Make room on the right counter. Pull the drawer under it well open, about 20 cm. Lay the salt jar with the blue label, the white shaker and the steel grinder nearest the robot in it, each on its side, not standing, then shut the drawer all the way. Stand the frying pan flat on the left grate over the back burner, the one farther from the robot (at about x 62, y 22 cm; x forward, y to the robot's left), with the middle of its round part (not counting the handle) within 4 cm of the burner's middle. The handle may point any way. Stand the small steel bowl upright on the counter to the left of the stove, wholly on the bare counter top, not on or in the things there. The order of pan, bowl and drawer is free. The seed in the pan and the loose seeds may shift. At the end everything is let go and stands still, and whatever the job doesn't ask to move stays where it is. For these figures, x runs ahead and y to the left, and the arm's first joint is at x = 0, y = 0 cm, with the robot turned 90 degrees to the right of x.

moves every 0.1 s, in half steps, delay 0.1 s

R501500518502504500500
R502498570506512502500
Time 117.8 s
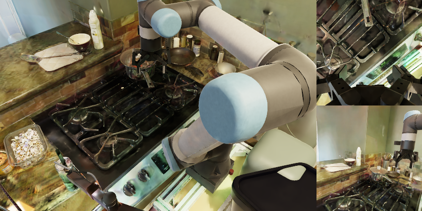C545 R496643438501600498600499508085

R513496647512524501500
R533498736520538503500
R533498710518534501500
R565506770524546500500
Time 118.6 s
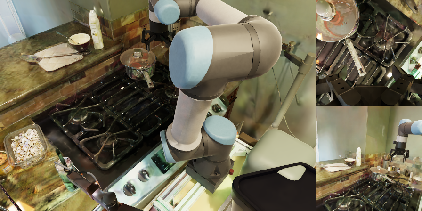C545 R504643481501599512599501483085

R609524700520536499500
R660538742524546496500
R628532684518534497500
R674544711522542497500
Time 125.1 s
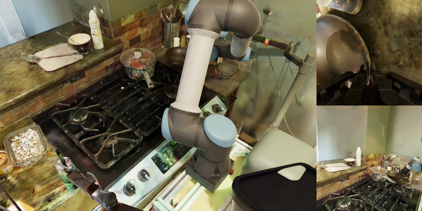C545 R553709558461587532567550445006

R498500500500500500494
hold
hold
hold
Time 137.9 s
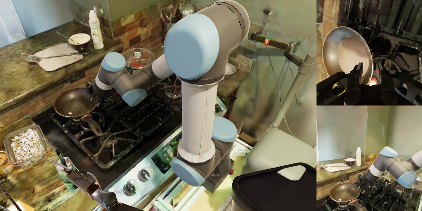C545 R433682439457587525578549462027

R647440633528482464500
R669434636528480460500
R682430629525478456500
R692430616523476454500
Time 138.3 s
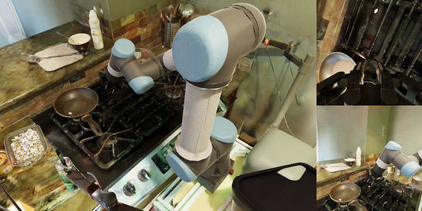C545 R450675456468589533587541474027

R691434600519476455500
R682440583515478457500
R664448564511480459500
R639456545508484465500
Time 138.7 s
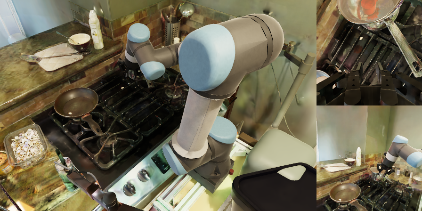C545 R472667469481590539595526486027

R604468529504488474500
R567480516503492484500
R541488507501496490500
R520494503
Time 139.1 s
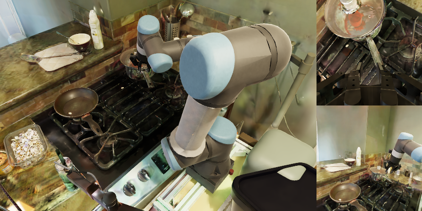C545 R486663473489591540599515492027

R510498501
R506500500
hold
hold
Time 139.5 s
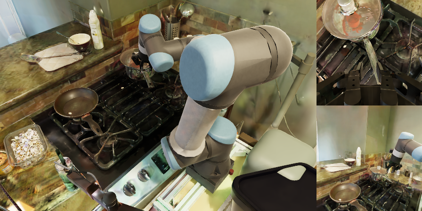C545 R488662474490591540599514493027

R506502506
R515506521502498496500
R535512544501494490500
R557520573501490482500
R585530601500486472500
R612538625498482466500
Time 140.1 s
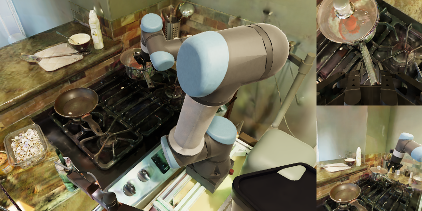C545 R492663478493591541599510495027

R641548641495478460500
R670558654491474454500
R696566656487472453500
R658554618490478463500
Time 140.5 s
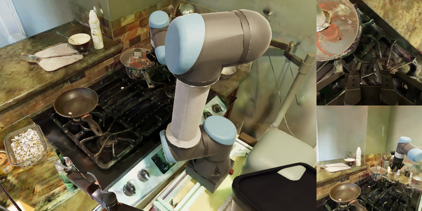C545 R508668494505592539600494503027

R673560613486478463500
R689568606482476463500
R717578607477474459500
R675564581480478469500
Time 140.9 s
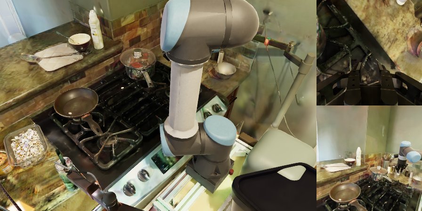C545 R529675509516592535596477514027

R687568572478478469500
R692570560474478472500
R702576553472476472500
R703576543470476472500
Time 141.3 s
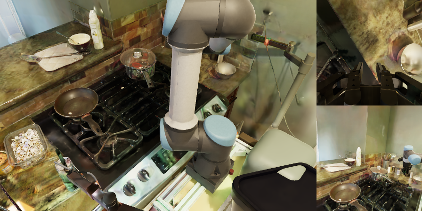C545 R552683519526592529591466526027

R686572532472478476500
R658562520477482481500
R615548513483488487500
R575534507488492493500
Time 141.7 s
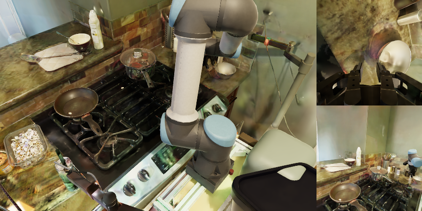C545 R573690523533592522584461537027

R542522503494496496500
R520514503
R510510501
R504508502
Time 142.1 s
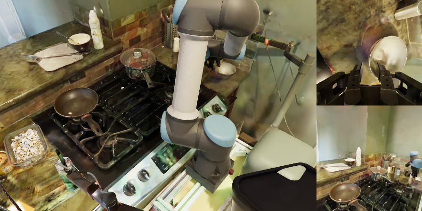C545 R582693523535592518582460541027

R502506502
R500506500
R498504500
hold
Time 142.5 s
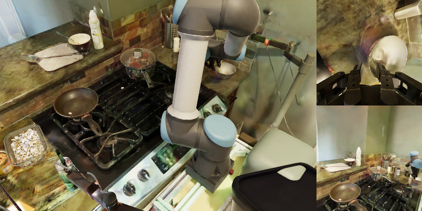C545 R582694524535592518582460542027

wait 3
R502510502
R506522504
R506522504
R510530503
R514534503
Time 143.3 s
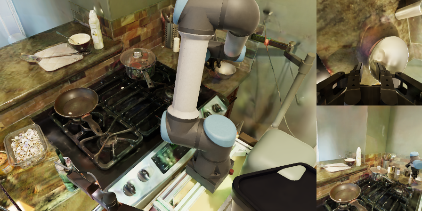C545 R583696524535592519582460541027

R512528503
R514532503
R514534503
R512528503
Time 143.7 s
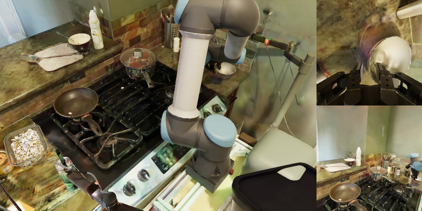C545 R584699525535592519582460541027

R512528503
R510528503
R508522501498500500472
R506516500498500500472
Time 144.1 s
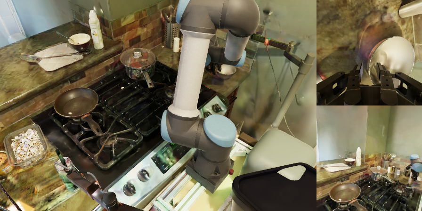C545 R585702525535592519582460541027

R504510500498500500473
R504504500
R504502500500500500481
R504500500500500500494
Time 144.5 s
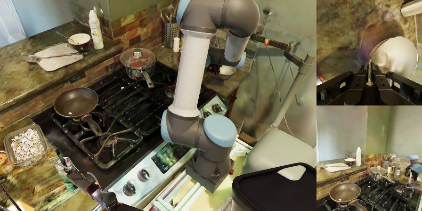C545 R586704526535592518582460542005

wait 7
R498488498
R496476496
R496474496
R496464496
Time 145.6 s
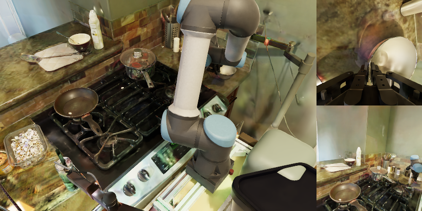C545 R586704525535592518582461542005

R494456498
R496458500
R494454500
R494450500
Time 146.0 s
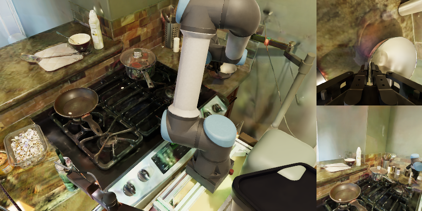C545 R586700524535592517582461542005

R494456500
R494464500
R496472502
R496480502
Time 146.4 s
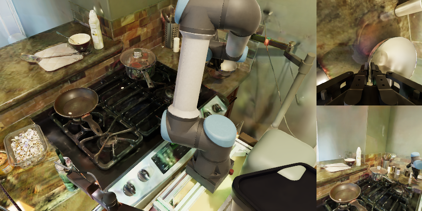C545 R586697524535592517582461542005

R496484504
R496486504
R496488504
R496490504
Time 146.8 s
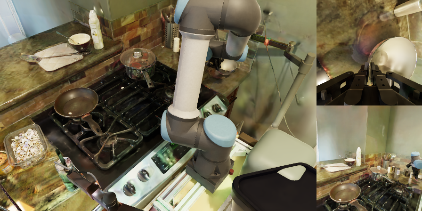C545 R585696524535592517582461542005

R498492502
R500494502
hold
hold
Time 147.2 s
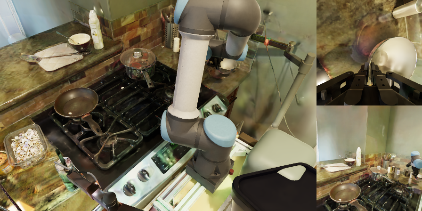C545 R585694524535592518582461542005

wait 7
R490500499
R462492498
R420480495500502504496
R365464490498504506496
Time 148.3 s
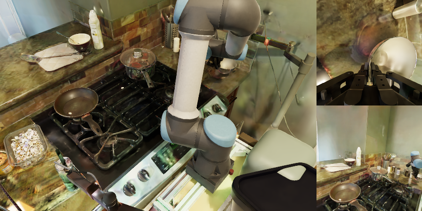C545 R585694524535592518582461542005

R314446478499504508496
R267430459499506508496
R307440462498504506496
R284430440498506504496
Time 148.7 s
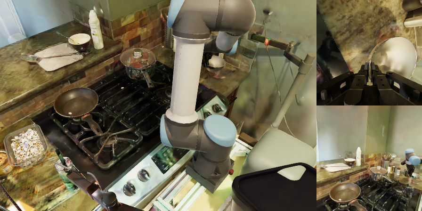C545 R564689522533593516584464541005

R266420413498506504496
R311434424
R291422395498506502496
R281412364498506500496
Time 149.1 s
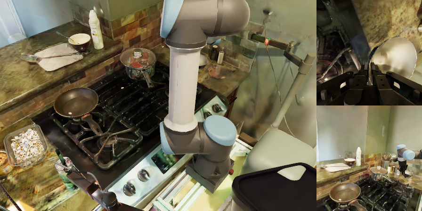C545 R541682515531594515585465539005

R326426385
R319416355500506498496
R323410331502506496496
R363428360
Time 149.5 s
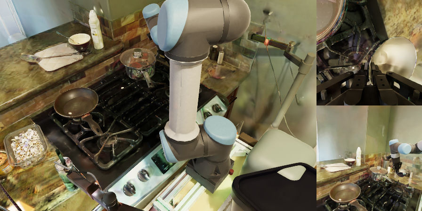C545 R515672499532594513586466537005

R368422338502504496496
R381422329504504494496
R390418319504504494496
R407422322506504494496
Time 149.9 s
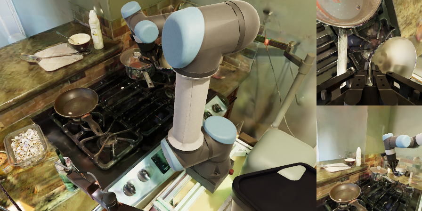C545 R500664483534593512586464536005

R428432342506504494496
R452448379504502496496
R471466422
R485478455
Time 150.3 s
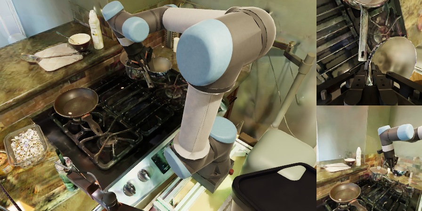C545 R489655463536592513586461534005

R492488476
R495492488
R498494494
R498496496
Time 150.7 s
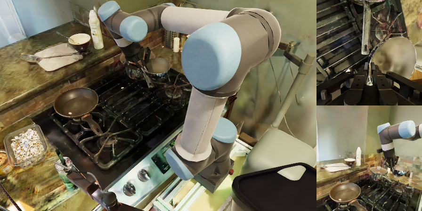C545 R488653457537592513586461533005

R498496498
hold
hold
hold
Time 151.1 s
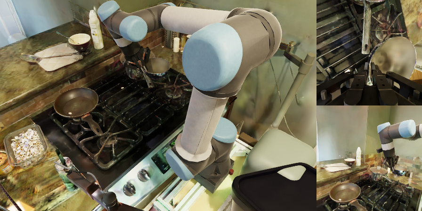C545 R487652457537592514586461533005

R492500501
R466502498500502502496
R426502495500504504496
R375506488500508506496
R322512473499512508496
R273522452497514508496
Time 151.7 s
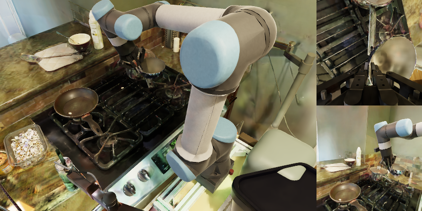C545 R480652456536592514587462532005

R230534421497518508496
R281532430496514506496
R261546399496516506496
R245562362494518504496
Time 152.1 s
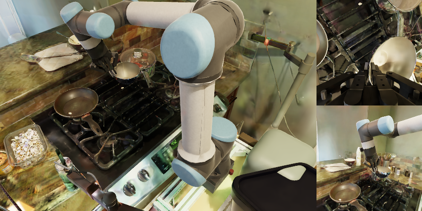C545 R452654450533594511590465526005

R294556381496514502496
R273572338494518500496
R336560372496514500496
R315578327496516498496
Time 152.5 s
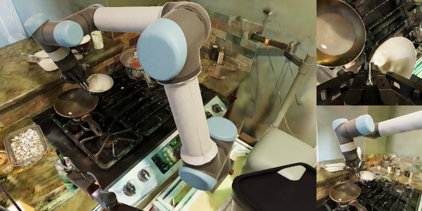C545 R427659437532594508592467522005

R363564364496512498496
R340586314498516496496
R381570353498512496496
R365590302498516494496
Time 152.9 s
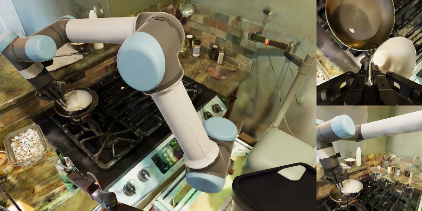C545 R405667416532595505593467516005

R363608262499518492496
R393592300499514492496
R400604274499514490496
R415608267501514490496
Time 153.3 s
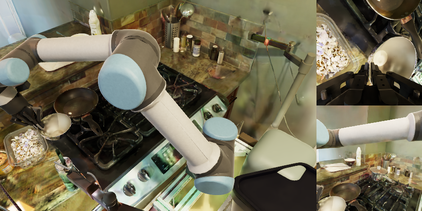C545 R389677392534594503593465510005

R438588316501512492496
R450590317501512492496
R466580340501510492496
R476568369501508492496
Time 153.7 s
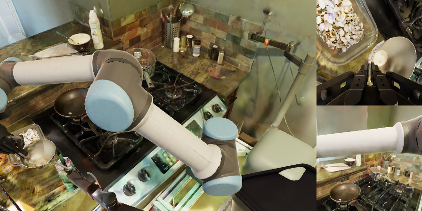C545 R380687368537593502593463505005

R486552409500506494496
R492536444
R498524470
R499518486
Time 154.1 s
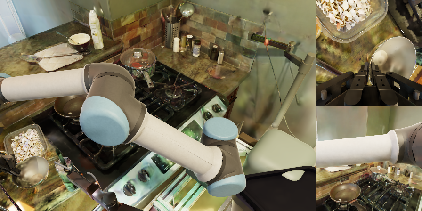C545 R378693356539592501592461502005

R501514492
R502512496
R502510498
R500508500
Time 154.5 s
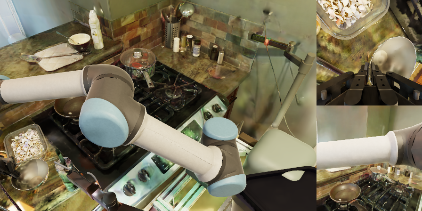C545 R378694354540592501592460502005

R500504500
hold
hold
hold
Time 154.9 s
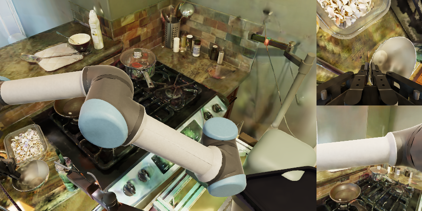C545 R378695354540592500592460502005

hold
R500510502
R500522502
R500522502
R500532502
R502538502
R502534502
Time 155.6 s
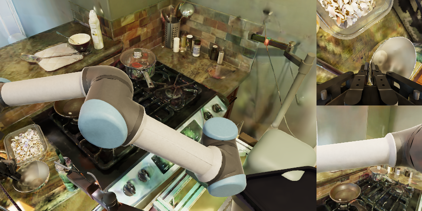C545 R378697354540592500592460502005

R502532502
R502532502
R502530502
R502530502
